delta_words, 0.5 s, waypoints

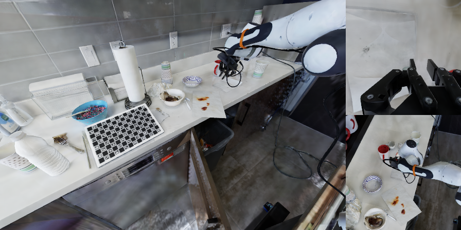R 344 399 885, -21 93 31, -53 -37 76, 28. Camera 451, -3 65 76, 100 5 0

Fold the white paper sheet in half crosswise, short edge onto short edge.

R right 34 up 89 near 50 tipnear 6 tipright 4 open 60
